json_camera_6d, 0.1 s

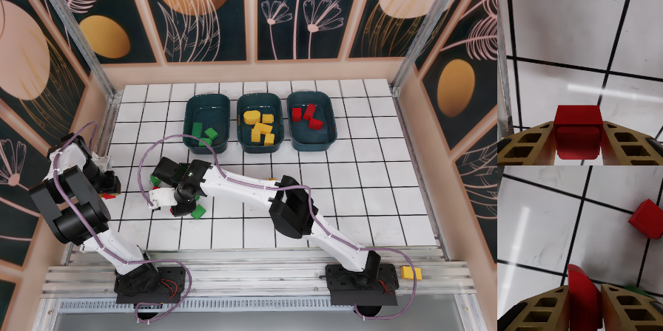R -220 126 958, -40 44 80, -26 -89 36, 22. L -446 89 992, 3 50 86, 99 -16 6, 30. Camera 956, -2 -50 -87
{"right": {"position": [-0.220, 0.126, 0.958], "rotation": [-0.878, 0.063, -0.474, -0.261, -0.894, 0.365], "gripper": 0.022}, "left": {"position": [-0.446, 0.089, 0.992], "rotation": [-0.165, -0.849, 0.501, 0.986, -0.158, 0.057], "gripper": 0.030}}

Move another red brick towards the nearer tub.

{"right": {"position": [-0.216, 0.116, 0.943], "rotation": [-0.882, 0.061, -0.467, -0.246, -0.905, 0.347], "gripper": 0.000}, "left": {"position": [-0.443, 0.082, 0.974], "rotation": [-0.165, -0.854, 0.492, 0.986, -0.158, 0.058], "gripper": 0.000}}
